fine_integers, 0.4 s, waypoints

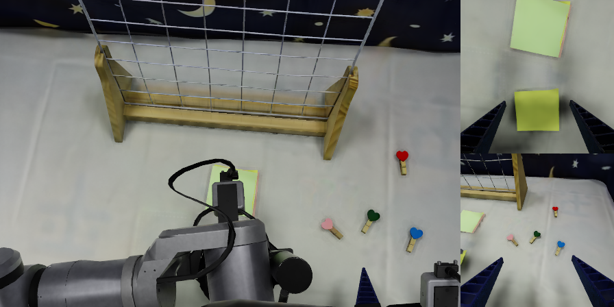R 248 -216 109, 81 12 -58, 14 -99 0, 103. L 260 17 37, 27 3 -96, 14 -99 1, 96. Camera 137 14 876, 33 2 -94, 7 -100 0
24768,-21636,10934,-27249,-1978,-14089,10340,26049,1716,3723,-30932,-2115,-4209,9582

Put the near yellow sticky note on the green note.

24768,-21636,10934,-27249,-1978,-14089,10340,22610,1501,3461,-30759,-2763,-4028,9672
